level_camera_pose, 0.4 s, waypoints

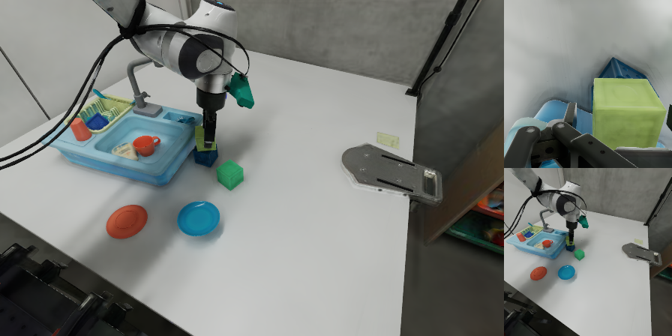R -122 478 571, -17 98 -2, 14 0 -99, 87. Camera 559, 1 73 69, 100 -2 0
R469619393483598498514500401087

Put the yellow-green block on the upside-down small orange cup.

R470619393483598498514500401048
